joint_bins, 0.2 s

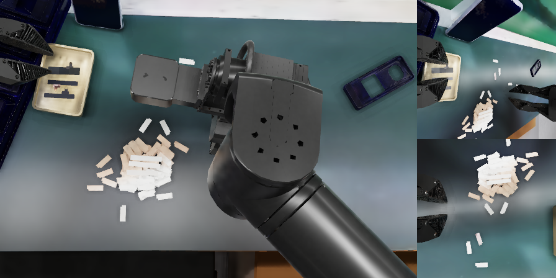R joints -5 -48 35 -119 39 51 79, 317 -265 31, 1 10 -100, 99 -15 -1, 17. L joints -41 37 -68 -86 21 15 -45, 406 -23 63, -3 -76 -65, -100 4 0, 21. Camera 156 -209 850, 18 -5 -98, 1 -100 5

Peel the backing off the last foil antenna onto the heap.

124 120 122 145 125 125 127 50 128 128 128 128 128 128 128 61
